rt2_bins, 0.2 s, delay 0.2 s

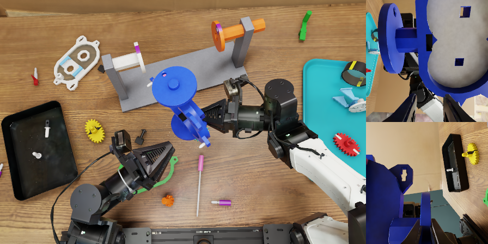R 280 14 233, 13 98 -16, -9 -15 -98, 8. L 191 87 272, 59 -80 8, 7 15 99, 25. Camera 30 42 908, 33 2 -94, -2 -100 -2

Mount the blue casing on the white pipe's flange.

0 127 128 128 128 129 130 255 136 117 126 130 131 128 188
